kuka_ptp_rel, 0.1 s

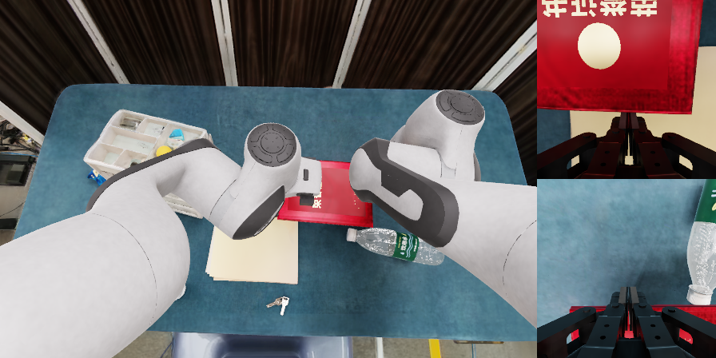R joints 1 8 -6 -136 6 144 40, 503 -288 130, 0 4 -100, -100 9 0, 1. L joints -17 15 -15 -130 9 149 11, 477 -42 126, 9 -2 -100, -99 8 -9, 1. Camera 243 -28 859, 35 0 -94, -1 -100 0

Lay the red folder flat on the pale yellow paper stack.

R: PTP_REL {A1 1.30, A2 -1.49, A3 1.03, A4 -2.48, A5 -0.15, A6 1.26, A7 2.23}
R: GRIP(0.3)
L: PTP_REL {A1 0.98, A2 -2.73, A3 0.05, A4 -4.34, A5 -1.36, A6 1.82, A7 1.29}
L: GRIP(0.4)
